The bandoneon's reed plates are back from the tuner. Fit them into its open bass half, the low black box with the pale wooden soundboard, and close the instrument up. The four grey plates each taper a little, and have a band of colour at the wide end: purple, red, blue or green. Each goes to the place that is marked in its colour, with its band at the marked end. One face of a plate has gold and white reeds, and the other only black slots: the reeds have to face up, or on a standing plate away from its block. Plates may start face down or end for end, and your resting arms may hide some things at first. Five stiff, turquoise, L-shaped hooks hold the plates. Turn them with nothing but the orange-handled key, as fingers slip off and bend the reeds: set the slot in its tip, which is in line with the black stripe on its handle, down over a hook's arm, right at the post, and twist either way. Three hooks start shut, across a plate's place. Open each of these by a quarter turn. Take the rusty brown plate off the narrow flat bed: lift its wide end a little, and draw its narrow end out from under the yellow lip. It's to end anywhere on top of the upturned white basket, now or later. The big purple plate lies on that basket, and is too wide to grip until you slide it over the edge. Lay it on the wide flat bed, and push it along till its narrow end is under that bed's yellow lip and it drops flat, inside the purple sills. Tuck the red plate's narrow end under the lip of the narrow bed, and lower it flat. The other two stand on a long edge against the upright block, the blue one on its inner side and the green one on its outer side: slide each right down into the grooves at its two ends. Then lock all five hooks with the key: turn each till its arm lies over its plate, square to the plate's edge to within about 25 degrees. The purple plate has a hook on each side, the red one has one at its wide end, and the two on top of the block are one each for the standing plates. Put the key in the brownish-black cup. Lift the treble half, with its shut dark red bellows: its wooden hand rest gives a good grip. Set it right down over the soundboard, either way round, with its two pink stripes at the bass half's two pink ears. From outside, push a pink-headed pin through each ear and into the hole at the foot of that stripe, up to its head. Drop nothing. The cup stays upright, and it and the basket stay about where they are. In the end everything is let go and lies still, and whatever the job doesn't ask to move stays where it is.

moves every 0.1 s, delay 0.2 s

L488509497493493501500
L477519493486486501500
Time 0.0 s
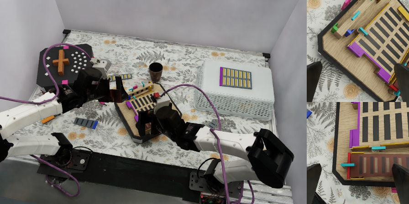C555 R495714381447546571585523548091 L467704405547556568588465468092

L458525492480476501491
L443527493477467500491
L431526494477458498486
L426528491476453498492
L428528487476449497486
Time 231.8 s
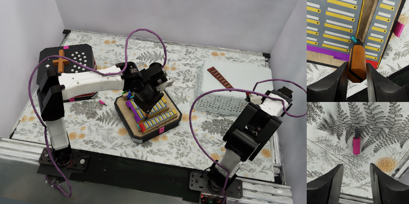C555 R605729371497598520599499516033 L496710389522593530578502437020

L497501500500459500490
L498501500500466500490
L498499500500477500490
L498498500501485500490
L498491499501492499490
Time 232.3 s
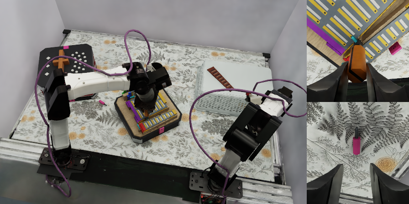C555 R605729371497598520599499516033 L496710389507593536598501479020

L498484499502495498490
L496473495502499497490
L494462492503501496490
L490454483503505494490
L484449475504508492490
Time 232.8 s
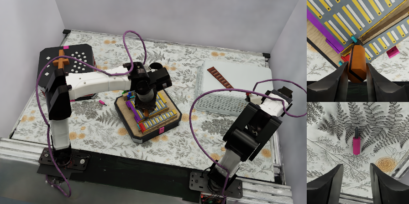C555 R605729371497598520599499516033 L496710389505593537599500485020

L478462473504509493490
L476477475503508494490
L476497480502507499490
L481508486501506501490
L492511492501505502490
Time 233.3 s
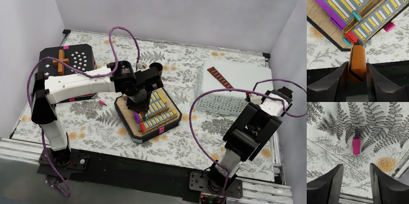C555 R605729371497598520599499516033 L489701379513592537597495477020

L497511496501504502490
L502506498501503501490
L503506499501503501490
L502504500501502502490
L501503500
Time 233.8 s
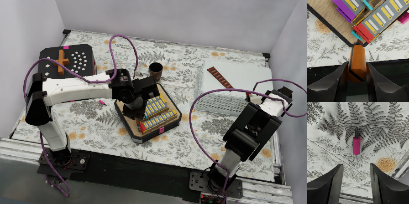C555 R605729371497598520599499516033 L487706377511592536597498475020

hold
hold
L500498500
L500498500
L499498500
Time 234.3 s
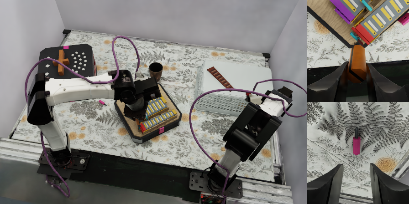C555 R605729371497598520599499516033 L488707377510593536597499475020

L499498501
L499498502
L499498502
L500498502
L500498502
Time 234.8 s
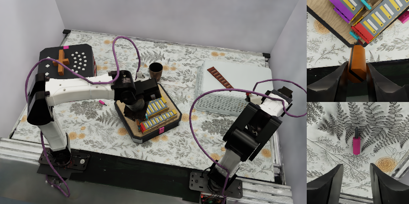C555 R605729371497598520599499516033 L488707377510593536596499473020

L500498501
L500498501
hold
hold
hold
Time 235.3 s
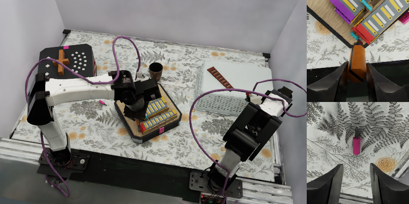C555 R605729371497598520599499516033 L488706377510592537596500473020

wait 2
L500500500
L500501501
L500504502
L500505503500500501490
L501508503500499502490
L501510503500499503490
L501510503499499503490
L501508503
L501505502
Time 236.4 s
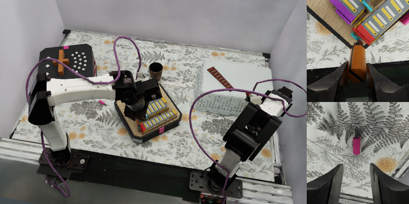C555 R605729371497598520599499516033 L488708377508593537596502474020

L501503502
L501503502
L500503502
L501503501
L501503500
L501503500
L501502500
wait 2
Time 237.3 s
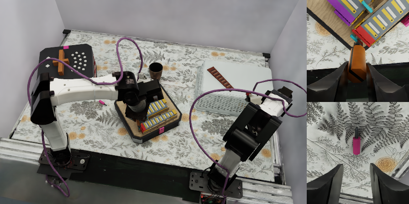C555 R605729371497598520599499516033 L488709377508593537596502473020

L499502500
L498502500
L498502500
L498502499
L498502499
L499501499
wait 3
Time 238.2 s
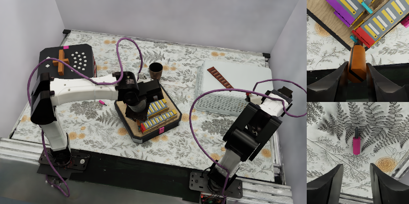C555 R605729371497598520599499516033 L488709377508593536596502474020

L499500499
hold
L498500498
L499499497500501501490
L498499497
L499499498
L499499498
L499499498
L499499498
L499499498
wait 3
L499500501
L499501502
L499503503501500499490
L499505503501501499490
L500505502501507499490
L500504502501513499490
L500501502501524499490
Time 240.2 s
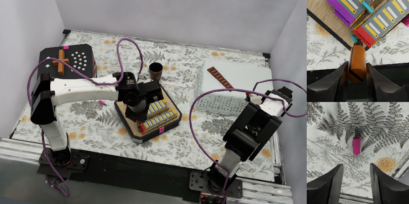C555 R605729371497598520599499516033 L488710377508593536596503472020

L501501502500531499490
L502501501500541499490
L502501501500547499490
L502501500500553499490
L502501499501556499490
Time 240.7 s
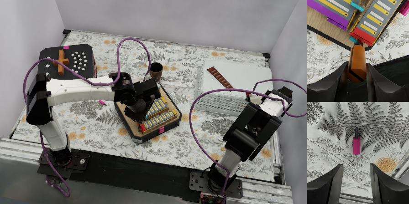C555 R605729371497598520599499516033 L488710377522593530577502436020

L502501499501559499490
L502501498501561499490
L502501497501560499490
L501500497501560499490
L501500497501554499490
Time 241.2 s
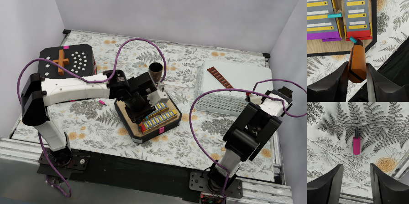C555 R605729371497598520599499516033 L488710377534593511528501404020

L501500498501549499490
L500500499501540499490
L500500499500534499490
L500499499500524499490
L500498500500516499490
